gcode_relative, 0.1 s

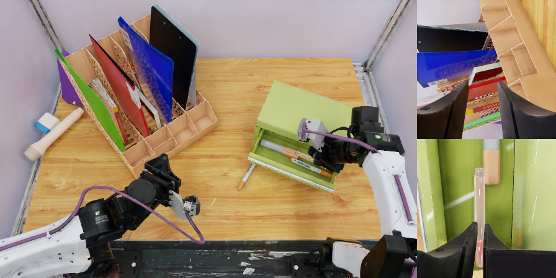R 258 -275 153, 38 48 -79, 89 -42 18, 10. L 219 129 194, 80 -49 -35, -35 10 -93, 35. Camera -167 7 972, 51 1 -86, 2 -100 -1

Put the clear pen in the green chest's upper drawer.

T1 G91 G1 X0.2 Y-0.2 Z-2.8 A0.0 B0.0 C0.0 S0.0
T2 G91 G1 X0.0 Y0.0 Z0.0 A0.0 B0.0 C0.0 S34.2
